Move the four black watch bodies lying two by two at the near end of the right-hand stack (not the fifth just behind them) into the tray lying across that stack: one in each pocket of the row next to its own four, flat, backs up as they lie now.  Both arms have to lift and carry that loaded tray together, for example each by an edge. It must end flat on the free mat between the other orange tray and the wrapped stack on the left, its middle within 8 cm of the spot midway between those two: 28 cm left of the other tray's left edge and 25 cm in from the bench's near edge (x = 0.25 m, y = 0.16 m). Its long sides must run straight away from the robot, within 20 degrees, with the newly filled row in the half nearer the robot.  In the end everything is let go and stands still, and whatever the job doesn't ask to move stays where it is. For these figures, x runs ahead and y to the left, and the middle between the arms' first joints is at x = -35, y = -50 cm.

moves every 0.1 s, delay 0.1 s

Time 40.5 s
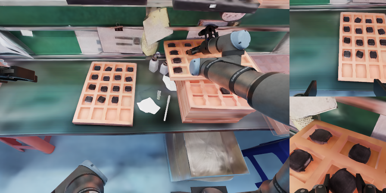C557 R569645426464570562587500550045 L402591322498587549600500503087

R500494500
R500489500
R500484500
R500478501
R500475501
R500473501
R500477501
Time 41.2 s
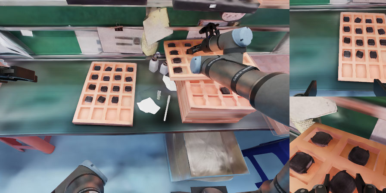C557 R569641426464570562587500550045 L402591322498587549600500503087

R500483500
R500488500
R500492500
R500494500
R500495501
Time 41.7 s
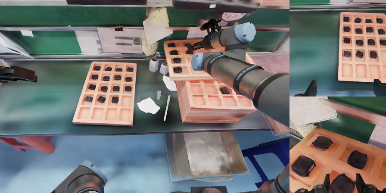C557 R569637425464570562587500550045 L402591322498587549600500503087

R500496501
R500498501
hold
hold
hold
